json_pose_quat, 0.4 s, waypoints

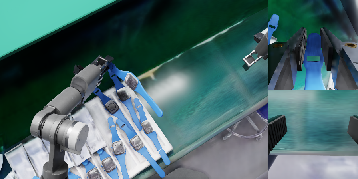R 446 -421 79, -6 1 -100, 1 -100 -1, 74. L 657 36 188, 44 -62 -65, 30 -58 76, 19. Camera 326 134 954, 27 -16 -95, -50 -86 0
{"right": {"position": [0.446, -0.421, 0.079], "rotation": [0.004, -1.000, -0.003, 0.029], "gripper": 0.074}, "left": {"position": [0.657, 0.036, 0.188], "rotation": [0.393, 0.877, 0.234, 0.145], "gripper": 0.019}}

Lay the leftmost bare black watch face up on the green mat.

{"right": {"position": [0.448, -0.420, 0.080], "rotation": [0.004, -1.000, -0.004, 0.030]}, "left": {"position": [0.654, 0.008, 0.210], "rotation": [0.485, 0.813, 0.298, 0.118], "gripper": 0.000}}
